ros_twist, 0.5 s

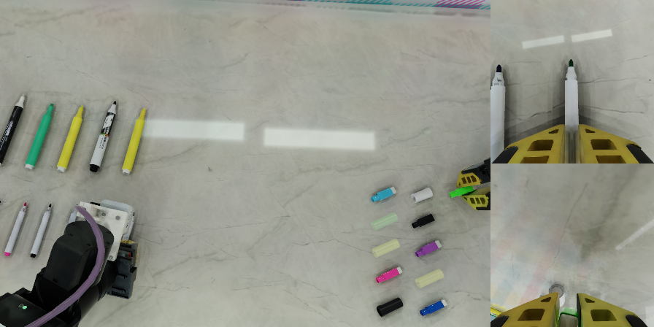R 389 -342 33, 5 50 -87, -88 -40 -28, 11. L 280 199 14, 57 -12 -82, -18 -98 2, 8. Camera 149 3 755, 35 1 -94, 4 -100 0

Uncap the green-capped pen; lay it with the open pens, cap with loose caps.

right_twist: {linear: {x: -0.001, y: 0.000, z: -0.001}, angular: {x: 0.00, y: 0.00, z: 0.00}}
right_gripper: {position: 0.000}
left_twist: {linear: {x: 0.000, y: 0.000, z: 0.000}, angular: {x: 0.00, y: 0.00, z: 0.00}}
left_gripper: {position: 0.000}
